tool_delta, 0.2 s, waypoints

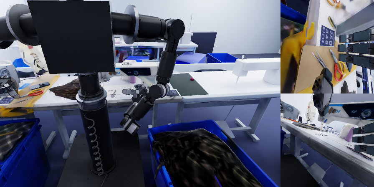R -88 549 995, -83 28 49, -56 -48 -68, 114, tips -110 -42 143, -160 -172 130, -135 -194 129, -111 -216 117. L -915 558 971, 0 97 24, -74 -16 66, 48, tips -111 63 133, -113 118 134, -88 136 133, -66 157 126. Camera 621, 0 49 87, 100 0 0

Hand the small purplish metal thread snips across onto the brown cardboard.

R501497497501500501499t499500500i501501500m501501500 L501499502500500500499t500500500
